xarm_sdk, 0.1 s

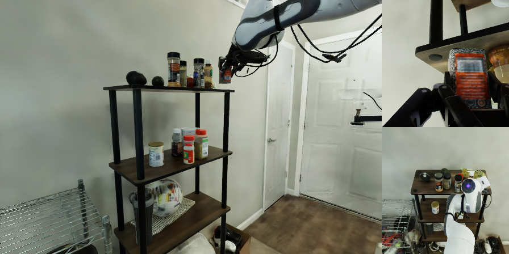R 719 -197 418, 68 -31 -67, 41 91 0, 48. Camera 122 549 308, 75 -65 -16, -65 -76 0
arm.set_servo_cartesian([719.1, -196.9, 418.2, 179.7, 47.8, 155.3])
arm.set_gripper_position(461)

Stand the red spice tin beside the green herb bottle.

arm.set_servo_cartesian([662.3, -181.1, 402.5, 179.9, 48.2, 156.3])
arm.set_gripper_position(72)
